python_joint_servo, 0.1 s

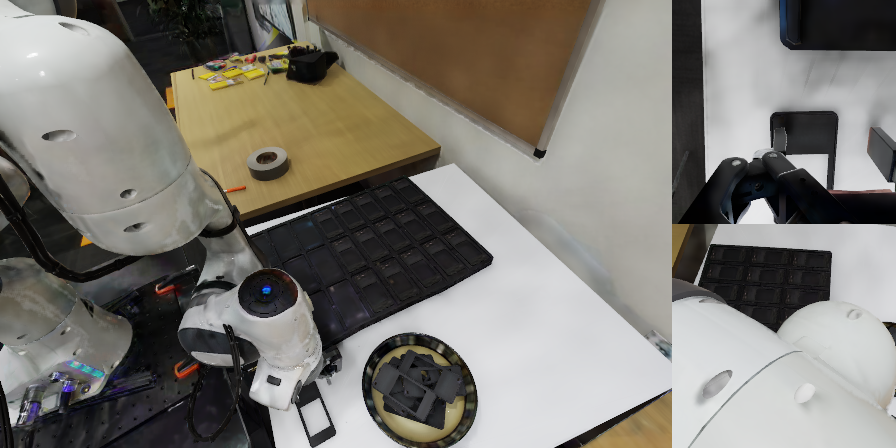R joints -37 35 -1 -147 -3 183 60, 320 -252 21, 0 -1 -100, 99 -12 0, 63. Camera 304 -496 696, 31 63 -71, 85 -52 -10
arm.servo_j([-0.654, 0.604, -0.022, -2.566, -0.058, 3.185, 1.054])
arm.gripper.move(0.063)

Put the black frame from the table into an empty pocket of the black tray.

arm.servo_j([-0.717, 0.600, -0.017, -2.561, -0.084, 3.175, 1.017])
arm.gripper.move(0.064)
